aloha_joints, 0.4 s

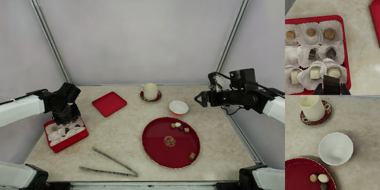R joints 11 63 54 -30 -14 2, 323 -294 237, 69 37 -62, 34 -92 -17, 90. L joints -21 74 53 -48 -21 -50, 284 359 137, 44 22 -87, 54 -84 5, 22. Camera -166 0 666, 77 0 -64, 0 -100 -1
[-0.368, 1.293, 0.927, -0.837, -0.369, -0.869, 0.24, 0.193, 1.103, 0.945, -0.524, -0.236, 0.038, 1.00]

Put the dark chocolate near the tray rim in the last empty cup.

[-0.035, 1.253, 0.787, -0.776, -0.397, -0.849, 0.20, 0.193, 1.103, 0.945, -0.524, -0.236, 0.038, 1.00]
